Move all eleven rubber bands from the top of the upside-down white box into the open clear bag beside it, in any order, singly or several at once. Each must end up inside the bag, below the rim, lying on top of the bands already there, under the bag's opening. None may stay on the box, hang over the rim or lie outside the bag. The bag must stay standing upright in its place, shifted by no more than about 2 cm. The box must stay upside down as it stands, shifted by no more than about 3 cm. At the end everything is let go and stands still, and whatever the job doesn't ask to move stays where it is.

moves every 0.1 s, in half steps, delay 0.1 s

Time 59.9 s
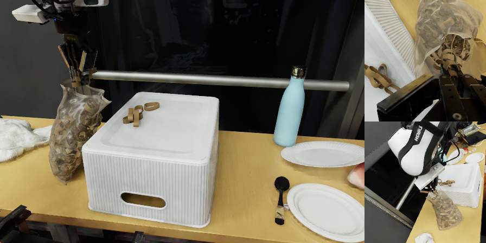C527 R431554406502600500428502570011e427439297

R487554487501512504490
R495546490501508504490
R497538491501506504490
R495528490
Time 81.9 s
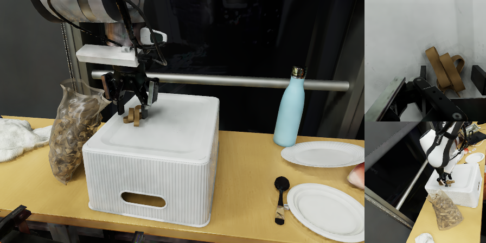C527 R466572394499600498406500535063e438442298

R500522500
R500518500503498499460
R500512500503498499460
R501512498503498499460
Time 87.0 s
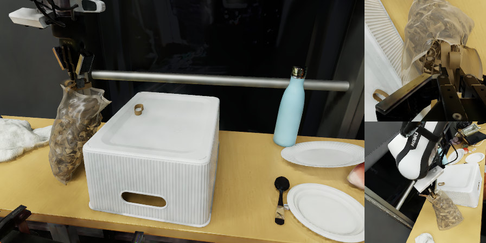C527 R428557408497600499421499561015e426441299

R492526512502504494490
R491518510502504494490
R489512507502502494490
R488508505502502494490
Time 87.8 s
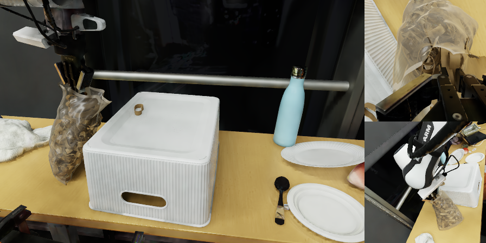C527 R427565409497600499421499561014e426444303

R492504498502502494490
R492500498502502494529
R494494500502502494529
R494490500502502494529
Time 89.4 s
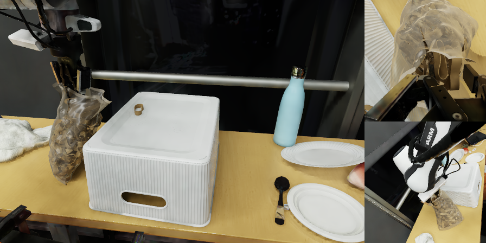C527 R426566408500600500422500562044e425444303

hold
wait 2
R501480503
R506460502
R514428502
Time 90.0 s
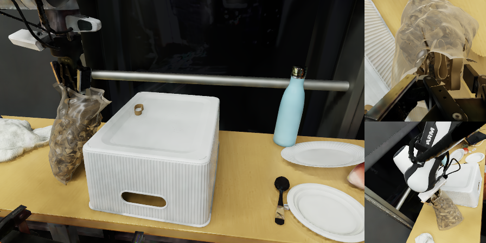C527 R426565409500600501422500562044e425443302

R521404499
R546408496496486501500
R566422496496470501500
R558454498496472501500
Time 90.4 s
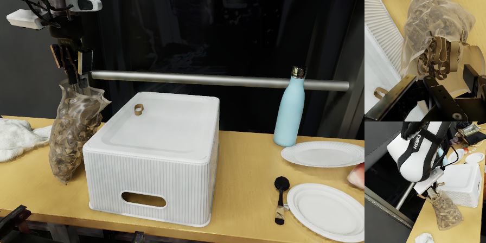C527 R431552408501600502419500559044e426440297

R570482499495468503500
R577502502493462502500
R561508505493468502500
R571512508495466503500
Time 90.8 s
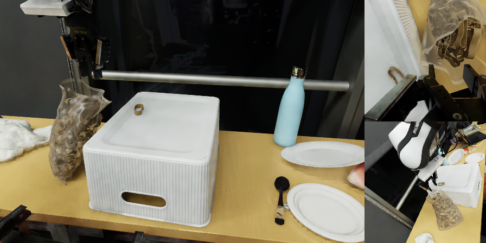C527 R442549407501600501411501546044e429438295

R576516512495460503500
R563516514495466503500
R566524517495466503500
R561526518497466503500
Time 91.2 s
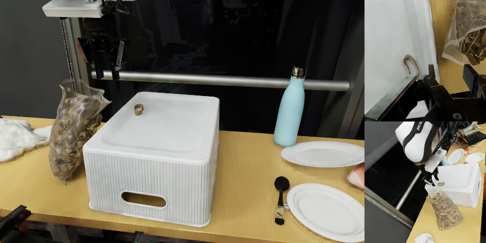C527 R452550406502600501405501532044e432439296

R559528519497466503500
R542524520497476503500
R535524522499478504500
R530522524499480504500
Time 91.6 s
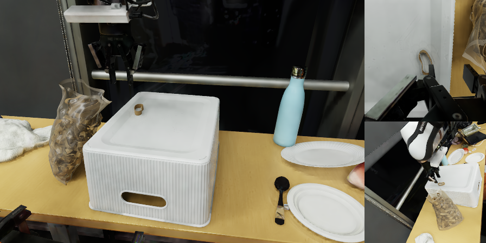C527 R459553406502600500402502520044e435441298

R528522524499480504500
R528522524499482504500
R524520524501484503500
R522520524501486503500
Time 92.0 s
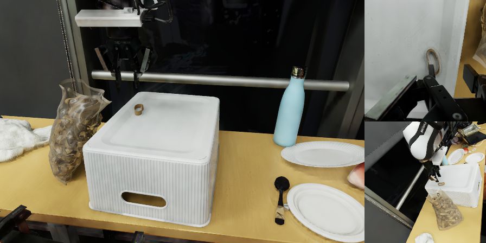C527 R463555406501600499401502513044e436442299

R520518523501486503500
R519518525501486504500
R517516525501488504500
R513514525501492504500
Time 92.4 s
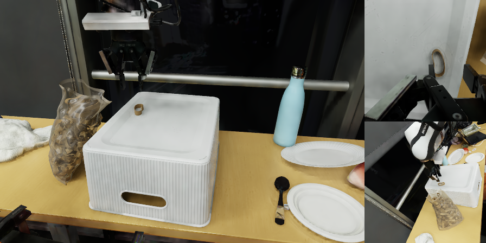C527 R465556406502600499400502508044e437443299

R508512526501494503500
R505510525501494503500
R503510524501494503500
R503510524501496504500
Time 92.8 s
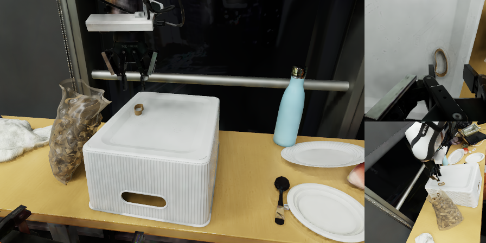C527 R466557406502600499400502507044e438444300

R506510521
R506508514
R502504507
hold
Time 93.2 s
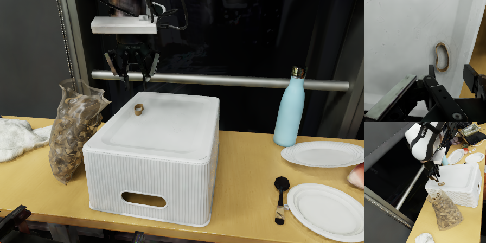C527 R467558409501600500400501506044e439445302

R495496496
R494494494
R496494492
R496496492
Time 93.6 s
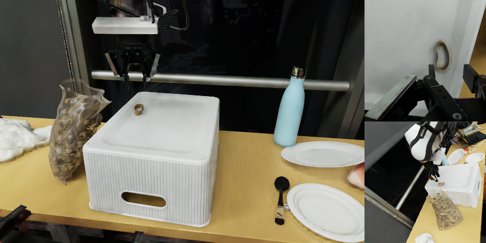C527 R467558410500600499400500506044e440446302

R498496493
R497496495
R497496495
R497496495
R499522496502498501500
R502542494502496501500
R502558494502494501500
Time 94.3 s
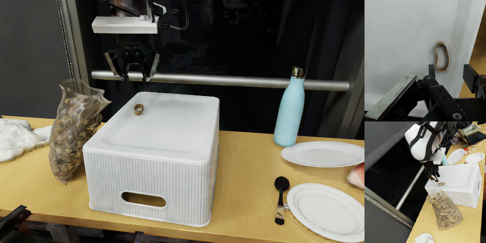C527 R466559409500600498400500505044e440446303

R504564499504494499500
R507562504504496499500
R506554506
R508544509
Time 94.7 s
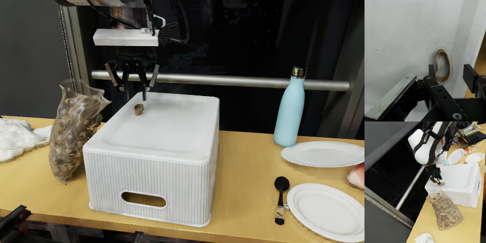C527 R466566407499600497400499503044e440448304

R508538509
R508534509
R508532509
R508534509
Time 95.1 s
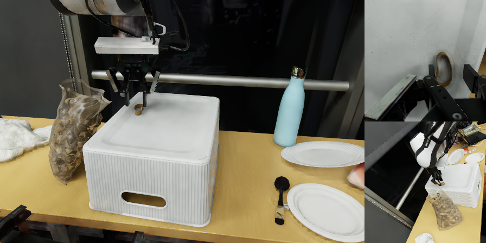C527 R466569408499600498400499503044e441449306

R508532507
R508528507505498497460
R508522507505498497460
R508518507505498497460
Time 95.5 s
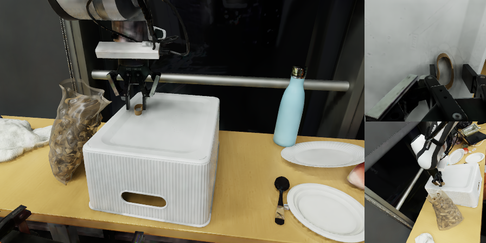C527 R466572408499600498400499503031e441450306

R508516507505498497470
R508516507505498497479
R508516502503498499489
R508514502503500499493
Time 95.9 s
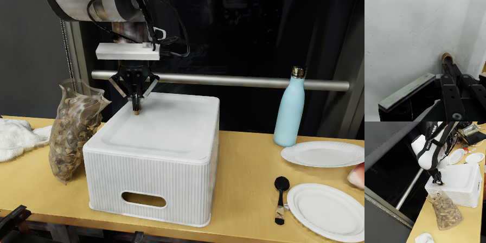C527 R466572408499600499400499503006e441450306

R508512502503500499495
R506512500501500498495
R506512500501500498495
R504510499
